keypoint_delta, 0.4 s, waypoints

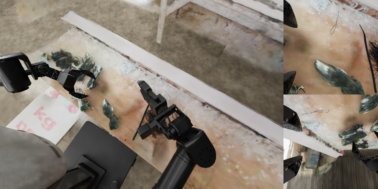R -13 558 255, -54 34 77, -19 -94 28, 55. L -278 666 296, 54 84 2, -39 28 -88, 92. Camera 755, -1 93 36, 100 1 0

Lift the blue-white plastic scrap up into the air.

R500500500501504499499496501 L540535521581472558473457579
